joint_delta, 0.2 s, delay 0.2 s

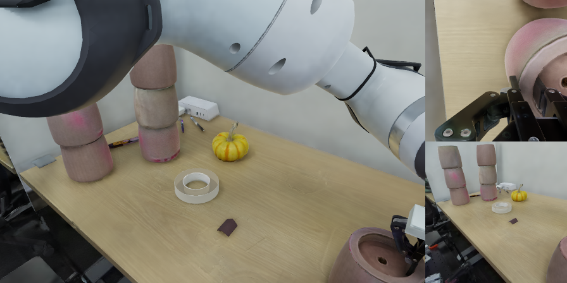R joints -31 34 -15 -88 11 121 -50, 505 -483 129, -1 0 -100, 0 100 0, 21. Camera 76 -368 556, 69 50 -52, 59 -81 0

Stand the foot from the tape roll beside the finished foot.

R501502500499506510497479
